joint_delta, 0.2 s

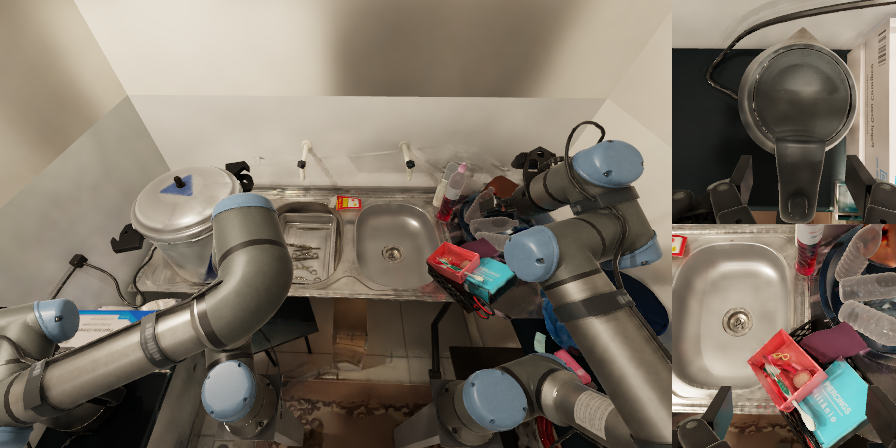R joints -72 -54 -112 -76 83 15, 378 -357 411, 48 2 -88, 0 -100 -2, 88. L joints 22 -69 -122 -68 86 20, -1 713 243, -1 21 -98, 100 2 0, 64. Camera -129 42 951, 65 3 -76, 3 -100 -1

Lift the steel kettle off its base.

L509514452531495524500
